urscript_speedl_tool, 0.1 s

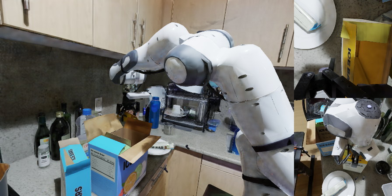R -92 279 817, 2 100 1, -78 3 -63, 83. Camera 478, 1 17 99, 100 -7 0

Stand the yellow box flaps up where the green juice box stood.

speedl(in_tool([0.014, -0.006, -0.148, 0.00, 0.00, 0.00]), a=5)
rq_move(15)
